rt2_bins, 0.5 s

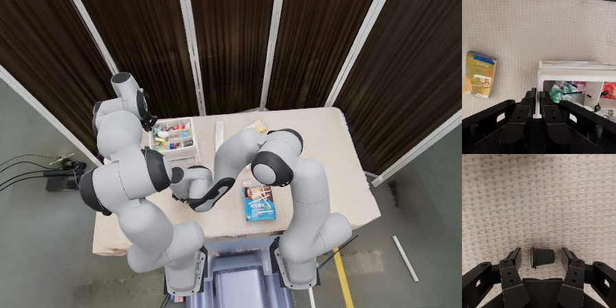R 263 233 22, 3 0 -100, -8 -100 0, 54. L 554 402 241, 1 1 -100, 12 -99 -1, 5. Camera -147 25 1226, 48 -1 -88, -5 -100 -2

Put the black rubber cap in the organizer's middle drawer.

0 128 128 128 128 128 128 104 128 128 128 128 128 128 255
